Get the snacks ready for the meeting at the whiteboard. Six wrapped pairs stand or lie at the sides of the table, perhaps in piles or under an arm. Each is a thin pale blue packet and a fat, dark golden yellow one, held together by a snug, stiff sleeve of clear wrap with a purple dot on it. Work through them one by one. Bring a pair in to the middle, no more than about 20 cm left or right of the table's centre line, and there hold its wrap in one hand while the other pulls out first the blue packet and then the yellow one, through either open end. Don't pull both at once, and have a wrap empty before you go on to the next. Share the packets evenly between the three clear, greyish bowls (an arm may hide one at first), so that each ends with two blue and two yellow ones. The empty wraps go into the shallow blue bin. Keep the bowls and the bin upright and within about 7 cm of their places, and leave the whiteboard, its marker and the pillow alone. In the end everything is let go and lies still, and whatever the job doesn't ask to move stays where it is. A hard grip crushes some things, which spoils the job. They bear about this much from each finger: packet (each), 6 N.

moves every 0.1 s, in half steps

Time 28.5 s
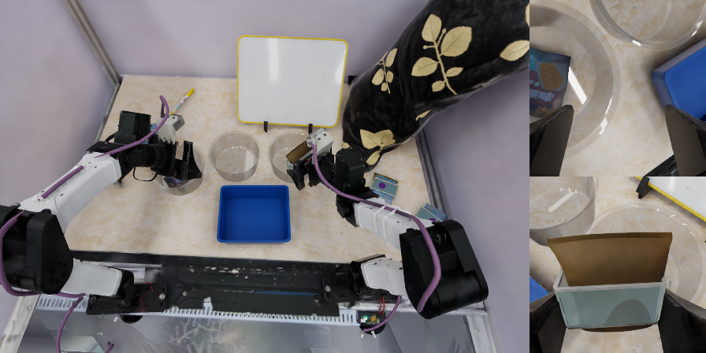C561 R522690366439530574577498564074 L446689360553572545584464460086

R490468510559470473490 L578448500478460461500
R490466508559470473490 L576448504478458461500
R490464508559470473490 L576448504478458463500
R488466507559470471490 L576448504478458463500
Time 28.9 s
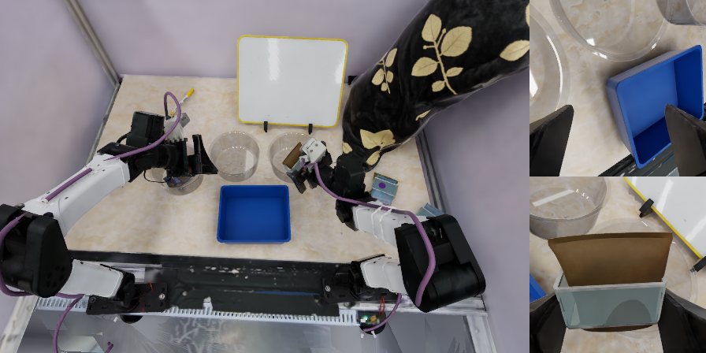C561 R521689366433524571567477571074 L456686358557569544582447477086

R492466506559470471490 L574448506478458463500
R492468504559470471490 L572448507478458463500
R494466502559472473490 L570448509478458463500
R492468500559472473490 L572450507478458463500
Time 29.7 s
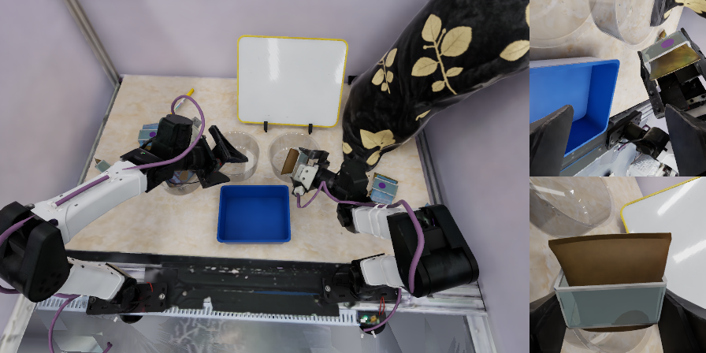C561 R519686366420513559535431563074 L481676354565561546558422522086

R494472498545480484490 L572470507474456463500
R494472498537484486490 L572476509472456463500
R496474498530488491490 L569484513474460467500
R498480498524490493490 L563490519477462469500
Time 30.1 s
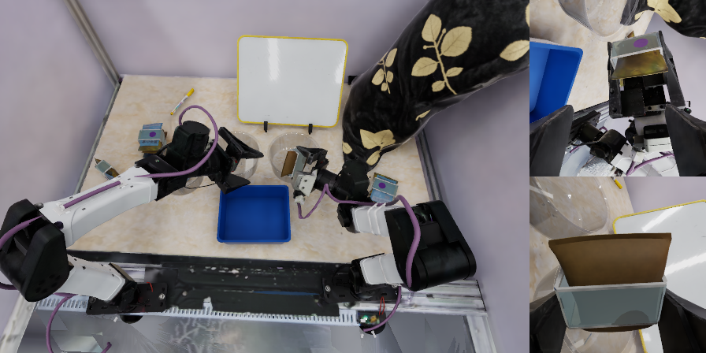C561 R518684365417510555526420554074 L492673352567556548540418541086

R500484500518494495490 L557500527481468475500
R502486500514496497490 L556504531487472479500
R502490502510496500490 L548510540493478486500
R502490502508498500490 L544510546500484492500
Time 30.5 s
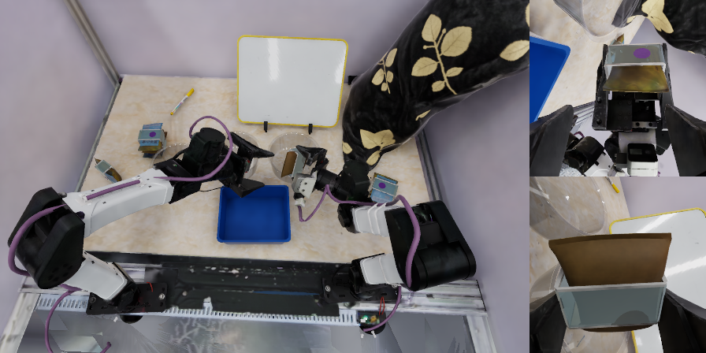C561 R518683365416509554524418552074 L500677353567557548530420553086

R502490502506498500490 L540502548506488494500
R502492502 L538490546510490494500
R500494500 L536486538510492494500
R500494502 L534484532510494496500
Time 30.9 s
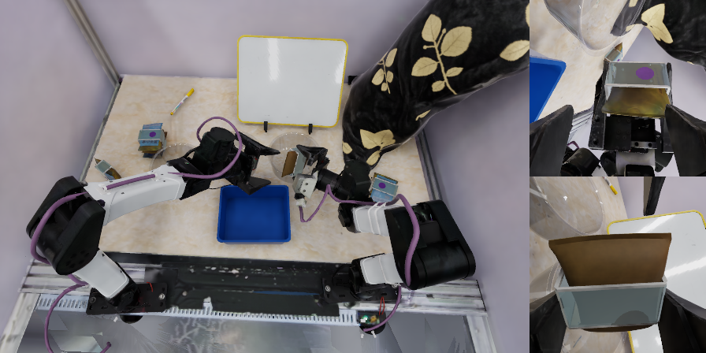C561 R518683365416508553524417550074 L504680357566556549528421554086

R500496502 L527484529510494496500
L525486527510494498500
L525488525508494498500
L527488525508496498500
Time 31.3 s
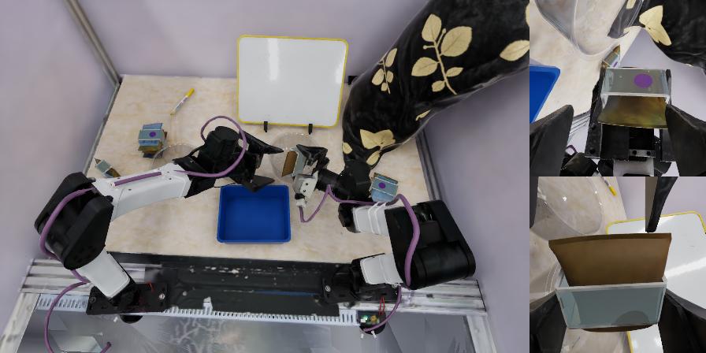C561 R518682365415508553523417550074 L506681359566556550527420554086

L527488525508496498500
L521486521508496498500
L517484517508494498500
L515482515508494498500
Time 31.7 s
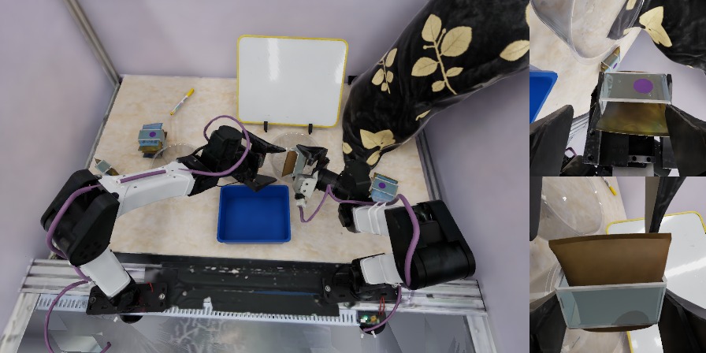C561 R518682365416508553524417550074 L508682360566556549527420554086

L513482515508494498500
L513482515508496498500
L511482516508496498500
L511484514508496498500
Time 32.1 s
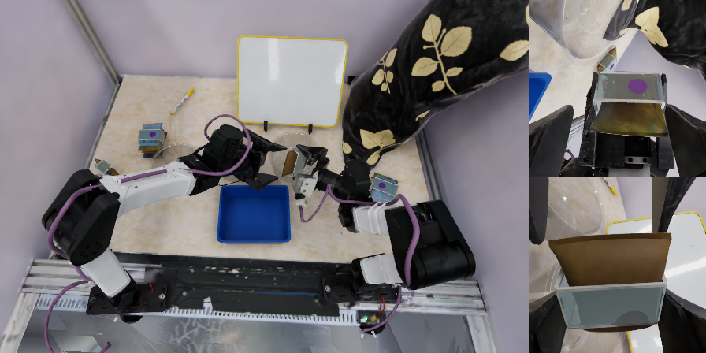C561 R518682365416508553524417550074 L508681361566555551526419553086

L506490510506496500500
L502498506
L500502502
hold
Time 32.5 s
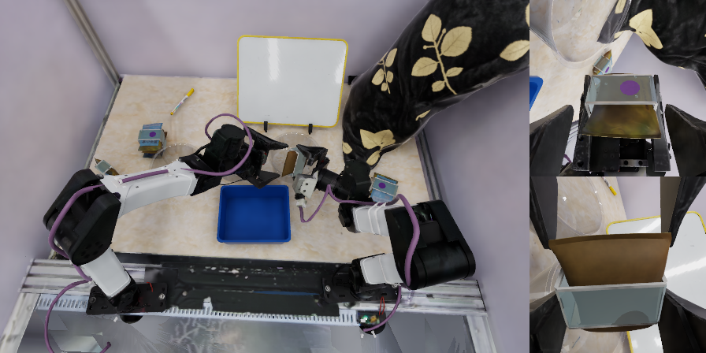C561 R518682365416508553524417550074 L509679362566553553525418551086

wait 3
L504500498
L508498498498502498500
L516496493
L522494489
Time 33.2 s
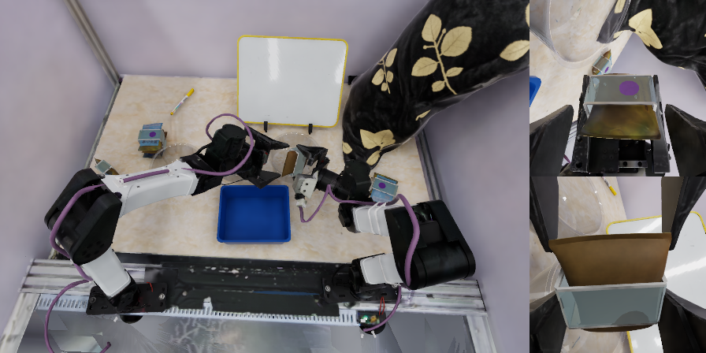C561 R518682365416508553524417550074 L510679362566553553525418551086

L518496489
L515496487
L512500491498498498500
L512500491
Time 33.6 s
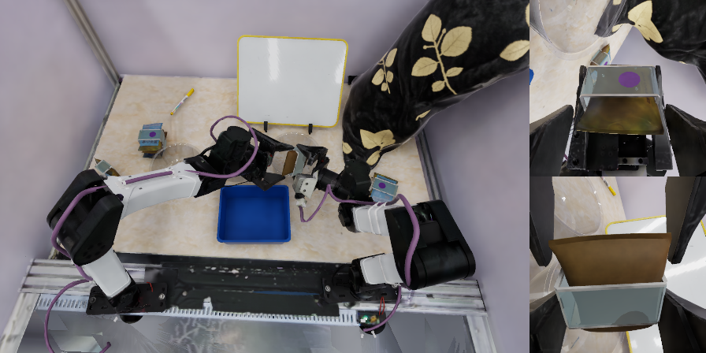C561 R518682366416508553524416550074 L513678360567553553524418551086

L514498489
L514496489
L512494489
L508496496
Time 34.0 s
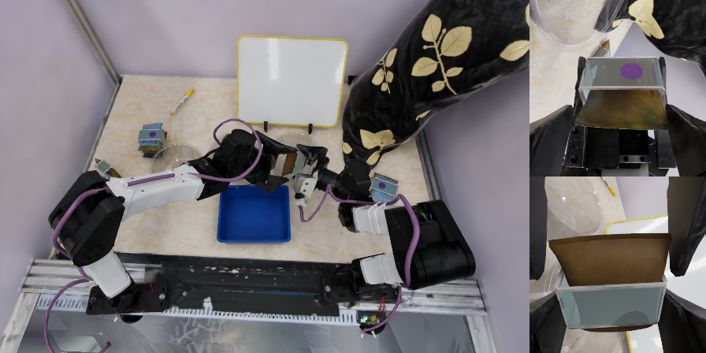C561 R518682366416508553524416550074 L515678358567552552524418551086

L504498498
hold
hold
hold
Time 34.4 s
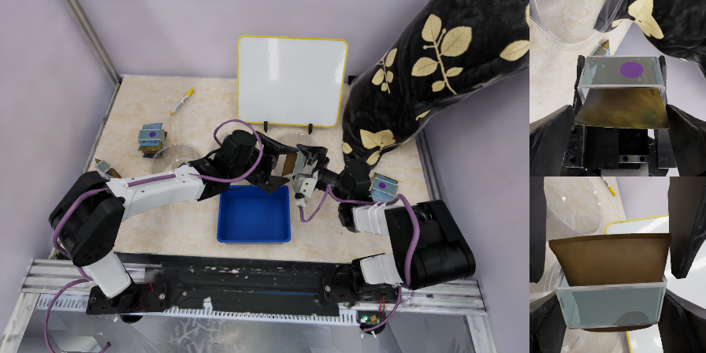C561 R518682366416508553524416550074 L516678358567552553524418552086

hold
L500498502500500500478
L498496502500500500478
L498498502498500500484
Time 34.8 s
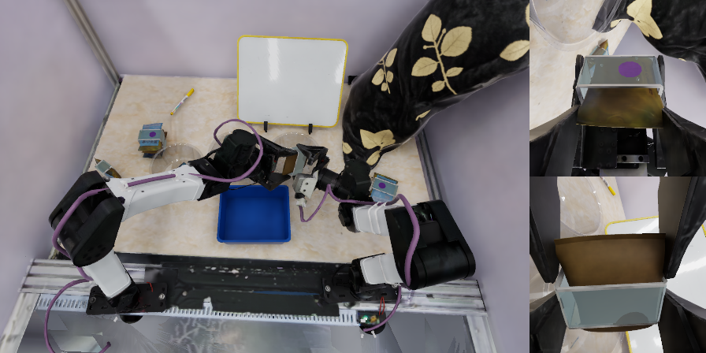C561 R518682366416508553524416550074 L516678358567552553523418552068

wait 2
L496498500
L494496498
L492494496
R502502500 L486490493
R504504502500502498490 L481488487
R506506504 L477484483
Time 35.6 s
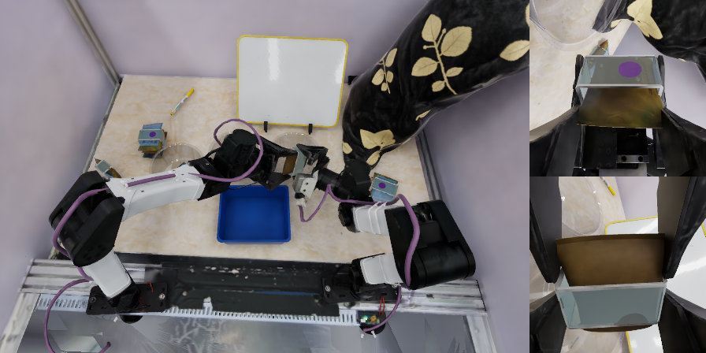C561 R518682366416508553524416550074 L516678358567552553524418552067

R508508506498504498490 L473482479
R510508508498506496490 L469478477
R512510509498506496490 L467476476
R517512511498508496490 L467476474
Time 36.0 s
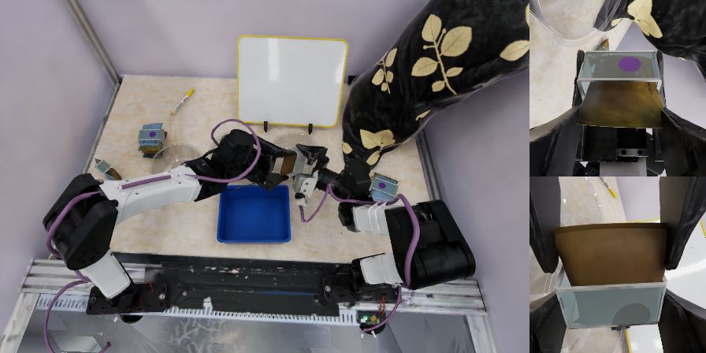C561 R518682365415507552523416550074 L514676357566553553524418552067

R519516513498510494490 L467476474
R521518513498512494490 L467478474
R523520515498512494490 L467478474
R525522517496514494490 L463476472
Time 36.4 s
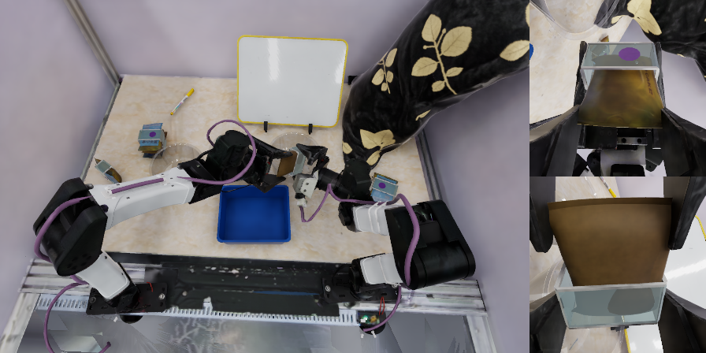C561 R518682366415508552523416550074 L512674354566553553524418552067

R527522519496514492490 L459472470
R525520517496514494490 L459470470
R523518517496514494490 L459472470
R521520513496512494490 L463476474
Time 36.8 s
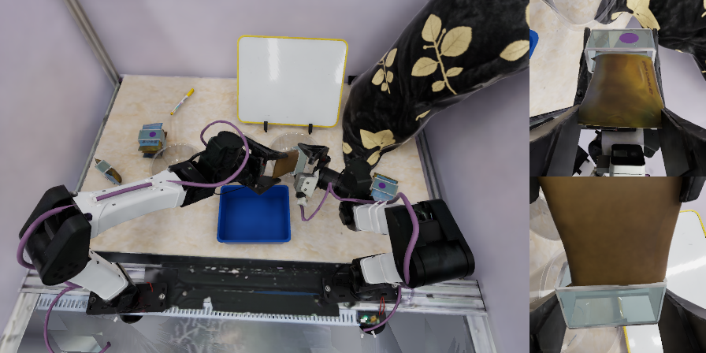C561 R519682367416508554523416549074 L508671351566553553524418552067

R519518511496510494490 L469484479
R512518507496506496490 L473490483
R506514504496504496490 L473494483
R502510502 L469492481
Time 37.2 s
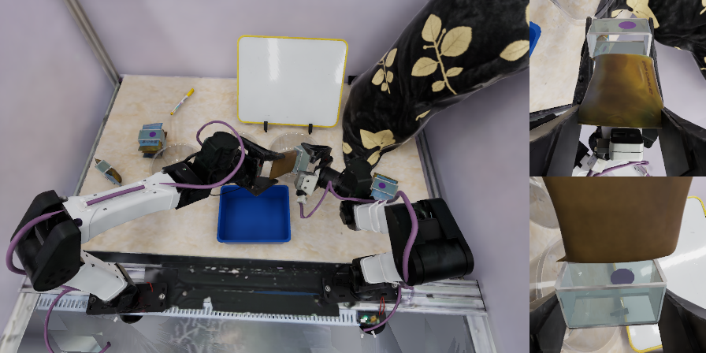C561 R521684368419510557524416549074 L507670350566553553524418552067

R500504500 L469486481
L473486485
R498496498 L477490489
R498496498 L482498493
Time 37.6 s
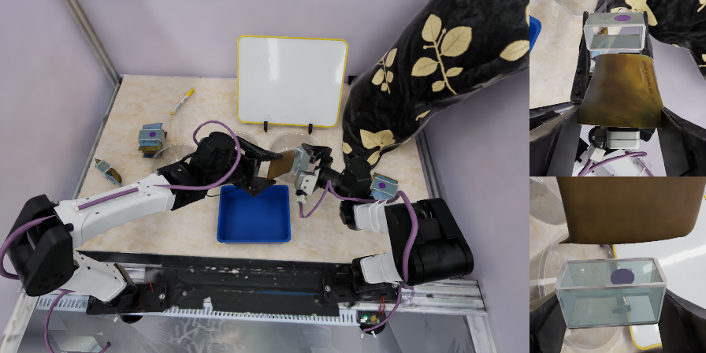C561 R522685368420512558523417550074 L505668349566553553524418552067

R498496498 L482500493
R498496498 L482500493
R498496498 L484500493
R500496500 L486496495
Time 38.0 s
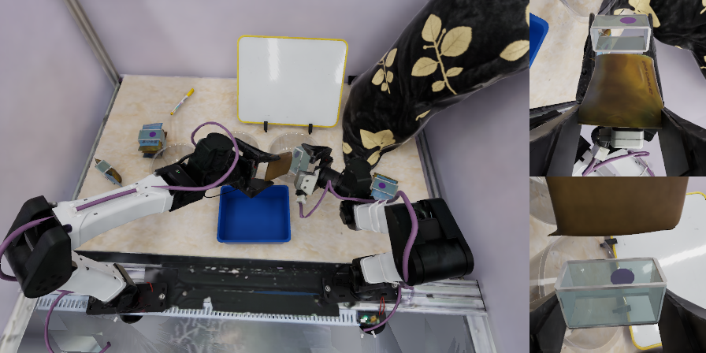C561 R522685368420512558523417550074 L504669348566554553524419553067

R500496500 L494492496
R500496500 L498494498
R498496498
R498496498
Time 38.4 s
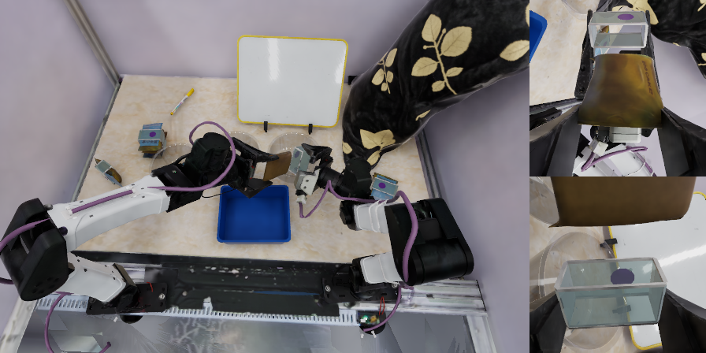C561 R522685368420512558523417550074 L503668348567553552523418553067

R500496500
R500496500
R500496500
R498496498
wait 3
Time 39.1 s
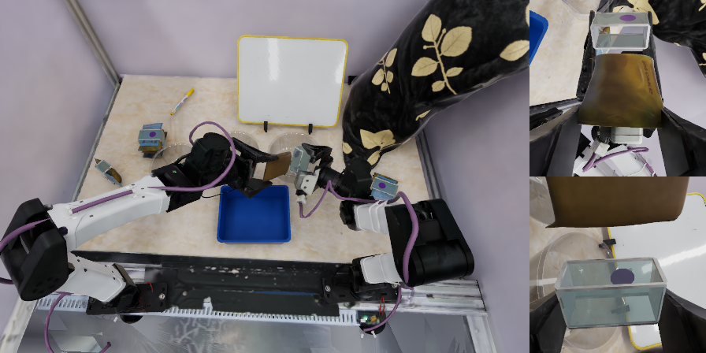C561 R522685368420512558524416550074 L503668348567553552524418552067

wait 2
R494498502494504502490 L486500501502500506500
R490496504488510505490 L470500499504500510500
R480496509476520507490 L446506505507500522500
R474504509462526508490 L426512505508502532500
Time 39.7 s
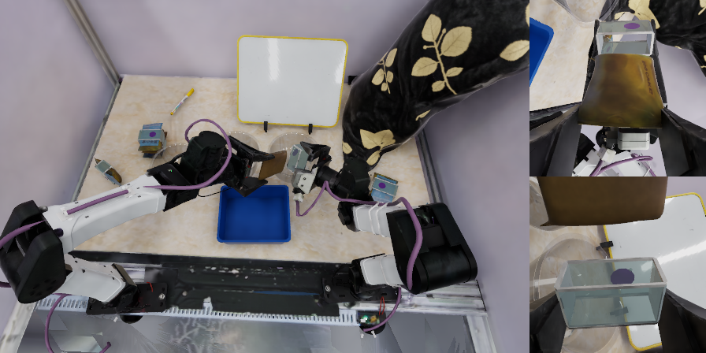C561 R520683368421511560526417549074 L500668349565554554526418551067

R474514509450534508490 L416518508508502540500
R482528507444540507490 L412526508508504546500
R490540500438544507490 L414528508508504548500
R494546494438546505490 L414520508510504548500
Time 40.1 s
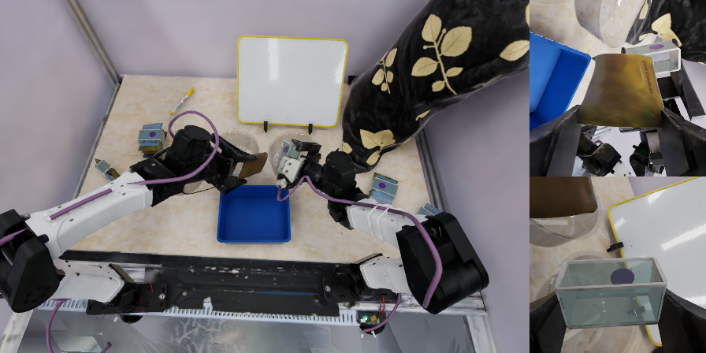C561 R514681369427518566536428559074 L488672351555562555541422547067

R497546488438548505490 L412510512510504548500
R497542484440548503490 L411504514512504545500
R499538480442548503490 L409502516512504545500
R501538478444550503490 L407504516510504548500
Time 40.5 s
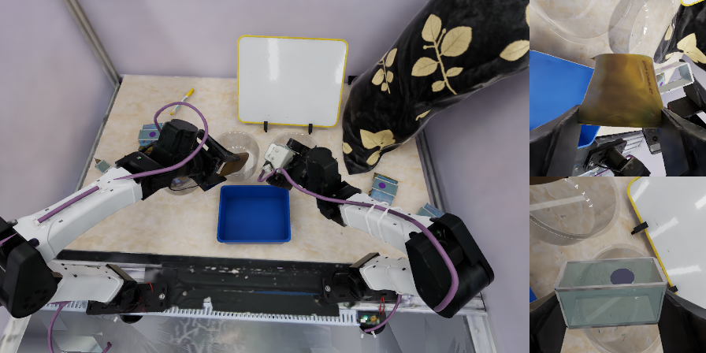C561 R509684366439535571550447569074 L473675354542570558558430542067

R501538476446550503490 L407506514510504550500
R501540472446550501490 L409504516510504550500
R499544472446550499490 L409506516510502550500
R497550470444550497490 L411504516508502550500
